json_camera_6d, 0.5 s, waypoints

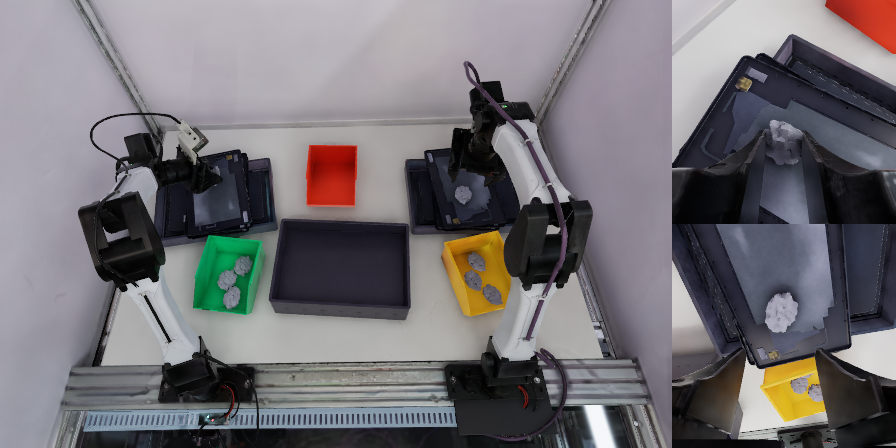R 313 -109 979, 10 18 98, 98 13 -12, 68. L -316 -130 1090, 68 -28 68, 66 64 -39, 32. Camera 953, -3 -52 -85
{"right": {"position": [0.313, -0.109, 0.979], "rotation": [0.147, -0.976, 0.163, 0.984, 0.127, -0.124], "gripper": 0.068}, "left": {"position": [-0.316, -0.130, 1.090], "rotation": [0.331, -0.711, -0.620, 0.659, 0.644, -0.387], "gripper": 0.032}}

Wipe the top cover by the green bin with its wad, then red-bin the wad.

{"right": {"position": [0.313, -0.109, 0.979], "rotation": [0.147, -0.976, 0.163, 0.984, 0.127, -0.124], "gripper": 0.068}, "left": {"position": [-0.301, -0.062, 1.051], "rotation": [0.334, -0.760, -0.558, 0.685, 0.602, -0.410], "gripper": 0.012}}
